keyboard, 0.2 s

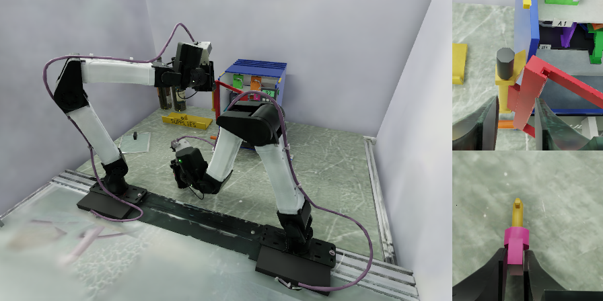R -176 594 680, -55 35 76, 81 1 58, 9. L -59 328 898, 36 24 90, 93 -9 -35, 24. Camera 627, 0 58 82, 100 0 0

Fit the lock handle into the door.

R> d18 r18 w8 e4 x9 L> d5 f2 s4 k3 e1 l5 x1
